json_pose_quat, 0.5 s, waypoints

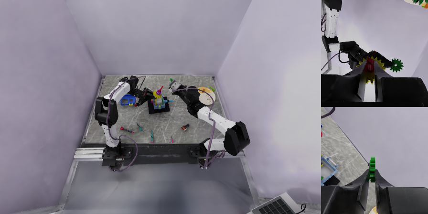R 383 -91 313, 83 56 3, 39 -62 69, 11. L 320 36 241, -22 -89 -40, 97 -15 -20, 13. Camera -196 22 937, 53 -3 -85, -2 -100 2
{"right": {"position": [0.383, -0.091, 0.313], "rotation": [0.059, 0.543, 0.434, 0.717], "gripper": 0.011}, "left": {"position": [0.320, 0.036, 0.241], "rotation": [0.290, 0.596, 0.586, -0.467], "gripper": 0.013}}

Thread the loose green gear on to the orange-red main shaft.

{"right": {"position": [0.333, -0.056, 0.356], "rotation": [0.095, 0.389, 0.487, 0.776], "gripper": 0.000}, "left": {"position": [0.319, 0.036, 0.241], "rotation": [0.289, 0.595, 0.587, -0.467], "gripper": 0.000}}
